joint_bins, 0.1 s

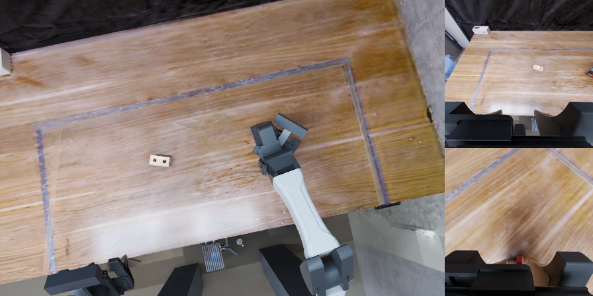R joints 8 140 120 -51 23 47, 522 -217 14, 34 -35 -87, -69 -72 2, 53. L joints 0 72 70 -42 0 0, 328 253 220, 72 1 -69, 1 -100 -1, 74. Camera 433 -41 959, 14 -3 -99, -21 -98 0

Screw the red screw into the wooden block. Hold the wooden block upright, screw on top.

129 125 130 129 126 123 187 127 130 129 128 129 134 255
